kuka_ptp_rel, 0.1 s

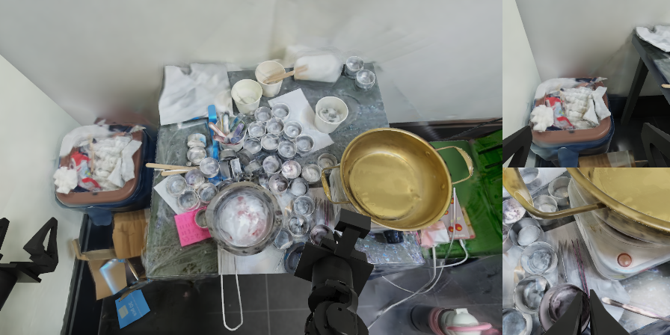R joints 21 -16 1 127 -46 -50 -45, 449 -293 66, 68 -20 -70, -29 -96 -2, 7. L joints -30 3 3 -127 4 25 0, 453 250 100, 95 1 -32, 1 -100 -1, 89. Camera 366 -172 600, 37 5 -93, 3 -100 -4

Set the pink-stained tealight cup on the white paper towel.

R: PTP_REL {A1 0.67, A2 -1.40, A3 0.29, A4 0.52, A5 -0.41, A6 1.68, A7 0.31}
R: GRIP(1.9)
